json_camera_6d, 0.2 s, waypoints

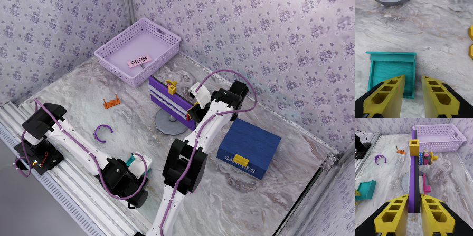R 57 -32 1089, -58 -8 81, 67 -61 42, 18. L -132 216 1104, 33 5 94, 81 51 -31, 28. Camera 1057, -1 -57 -82
{"right": {"position": [0.057, -0.032, 1.089], "rotation": [-0.458, -0.791, -0.406, 0.672, -0.607, 0.425], "gripper": 0.018}, "left": {"position": [-0.132, 0.216, 1.104], "rotation": [0.492, -0.862, -0.127, 0.805, 0.505, -0.311], "gripper": 0.028}}

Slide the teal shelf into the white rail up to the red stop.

{"right": {"position": [0.057, -0.032, 1.089], "rotation": [-0.458, -0.791, -0.406, 0.672, -0.607, 0.424], "gripper": 0.018}, "left": {"position": [-0.135, 0.223, 1.108], "rotation": [0.507, -0.857, -0.092, 0.803, 0.508, -0.311], "gripper": 0.028}}
